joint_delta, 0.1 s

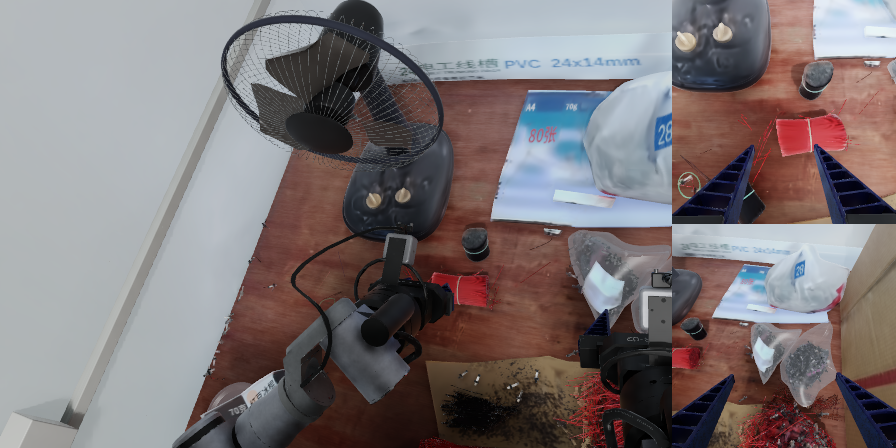R joints -10 -8 -6 -138 -15 87 -94, 435 -214 225, 79 14 -59, 18 -98 1, 103. L joints -27 17 -29 -107 -4 84 47, 465 113 103, 65 3 -76, 5 -100 0, 63. Camera 174 -180 984, 35 46 -82, 31 -88 -36

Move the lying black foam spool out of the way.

L534465478470415563427502
